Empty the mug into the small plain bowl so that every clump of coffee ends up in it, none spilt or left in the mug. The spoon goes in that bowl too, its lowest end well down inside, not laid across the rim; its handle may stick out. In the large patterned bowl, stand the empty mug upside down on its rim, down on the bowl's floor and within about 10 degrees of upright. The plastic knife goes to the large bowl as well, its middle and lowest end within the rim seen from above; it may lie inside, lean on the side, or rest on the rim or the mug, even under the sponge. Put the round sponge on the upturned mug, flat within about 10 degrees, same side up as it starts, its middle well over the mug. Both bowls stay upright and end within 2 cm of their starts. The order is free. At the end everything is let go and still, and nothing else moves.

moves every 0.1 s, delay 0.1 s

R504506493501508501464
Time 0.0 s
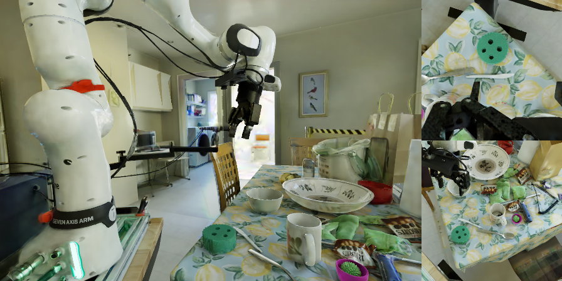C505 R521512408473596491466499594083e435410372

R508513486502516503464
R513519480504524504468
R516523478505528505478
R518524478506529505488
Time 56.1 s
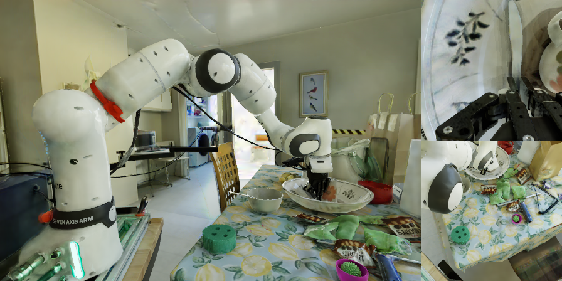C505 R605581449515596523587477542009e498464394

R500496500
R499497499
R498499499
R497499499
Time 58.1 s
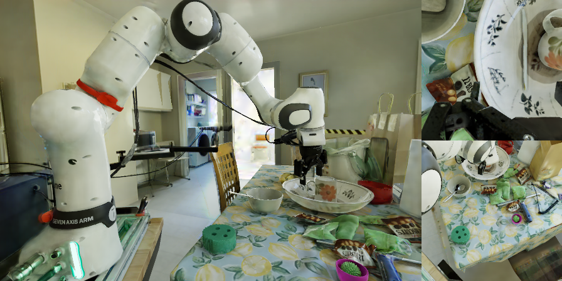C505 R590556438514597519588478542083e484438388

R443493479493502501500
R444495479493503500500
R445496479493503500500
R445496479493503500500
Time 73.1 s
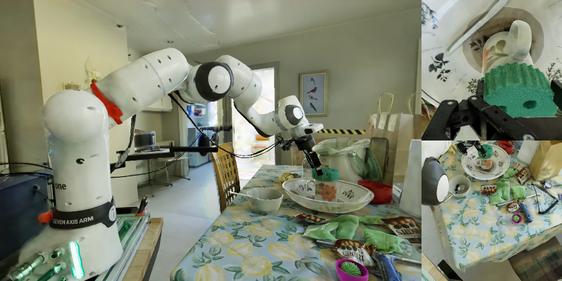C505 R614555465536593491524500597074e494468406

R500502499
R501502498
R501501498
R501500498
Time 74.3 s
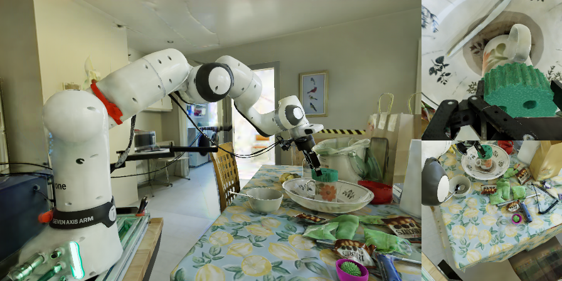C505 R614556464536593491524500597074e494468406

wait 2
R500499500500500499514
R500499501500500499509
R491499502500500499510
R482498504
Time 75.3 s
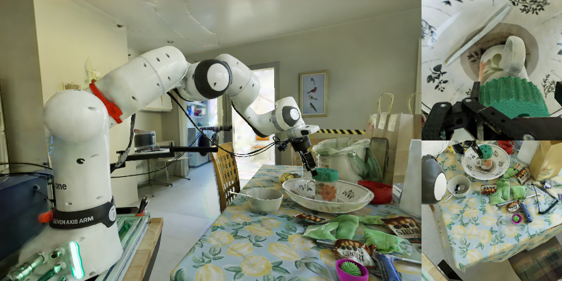C505 R608555468535593492522499597083e492463406

R461456500
R464460497
R472473493
R479484491498502499500
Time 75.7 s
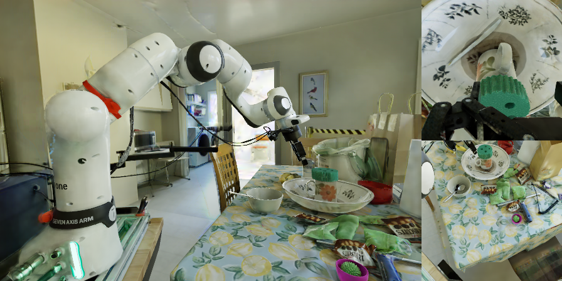C505 R601544471535593493522499598083e487454406

R485492490498502499500
R489496491498502499500
R491496492498502498500
R493495493499502498500
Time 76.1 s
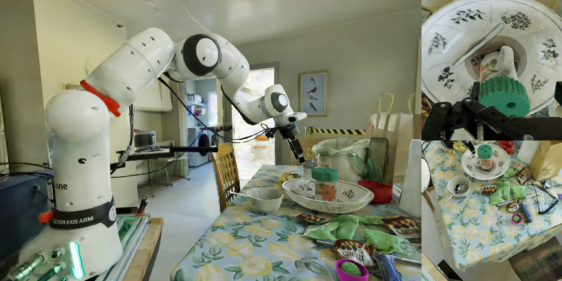C505 R599544470535593492522500597083e486450405

R493495494
R494497496
R495500497
R498503499
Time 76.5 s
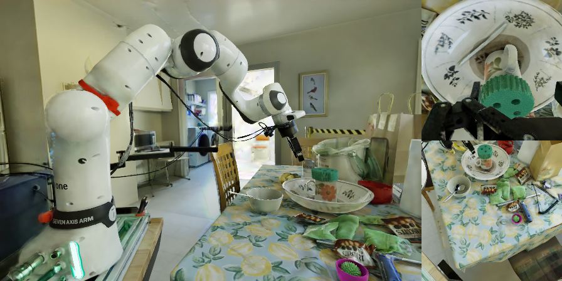C505 R597541468536593491524500597083e484448404

R500504500
R502503500
R503501501
R503500501
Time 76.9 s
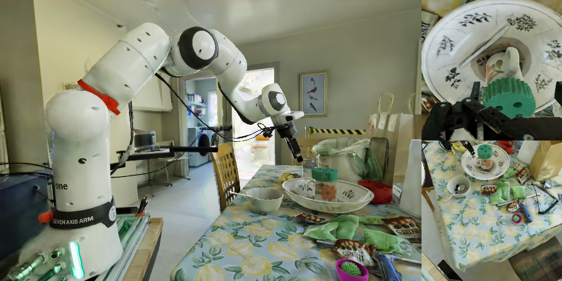C505 R596542468536593491524500597083e484447404

R503500502
R502500502
R502500502
R502500502
R503500502
R503500501
R502500501
R502501501
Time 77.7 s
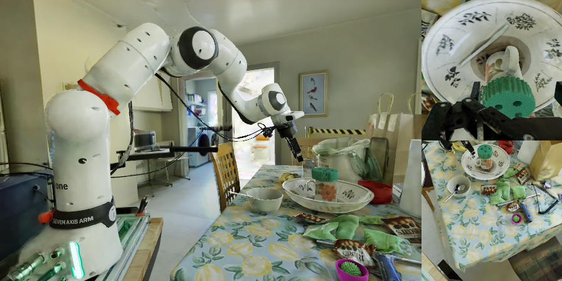C505 R597542468536593491524500597083e484447404

R501502501
R501502501
R501502501
R500502501
hold
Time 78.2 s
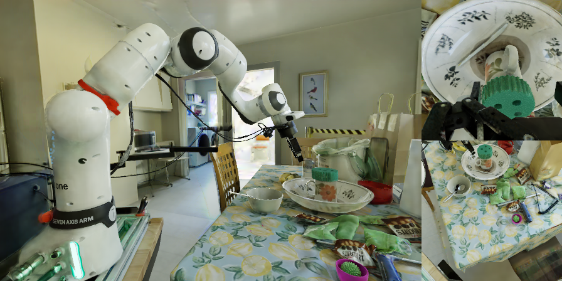C505 R597542468537593491524500597083e484447404

hold
hold
hold
hold
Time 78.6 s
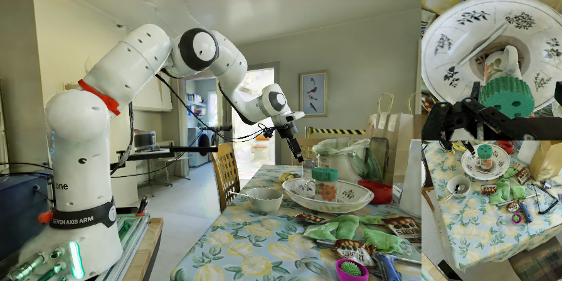C505 R597542469537593491524500597083e484447404

done
